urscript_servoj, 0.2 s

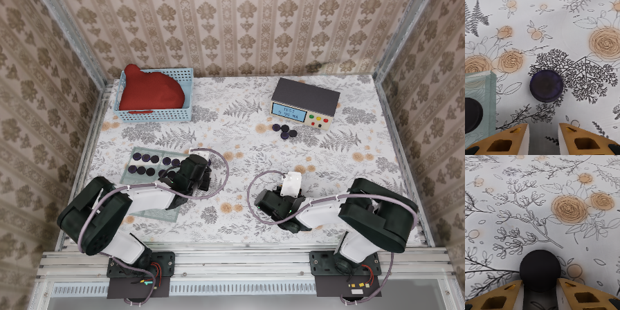R joints 58 89 24 -1 49 57, 237 -161 14, 78 -18 -60, -19 -98 4, 22. L joints -39 87 30 10 -18 -14, 304 133 30, 69 -15 -71, -27 -96 -6, 21. Camera -156 -6 944, 49 3 -87, 0 -100 -4
servoj([1.0165, 1.5487, 0.4170, -0.0182, 0.8541, 0.9950]) # right
rq_move(193) # right
servoj([-0.6820, 1.5195, 0.5152, 0.1742, -0.3137, -0.2368]) # left
rq_move(197) # left

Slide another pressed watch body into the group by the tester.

servoj([0.9154, 1.5821, 0.4110, 0.1685, 0.7514, 0.8103]) # right
rq_move(195) # right
servoj([-0.6827, 1.5303, 0.4633, 0.3527, -0.3319, -0.2612]) # left
rq_move(195) # left
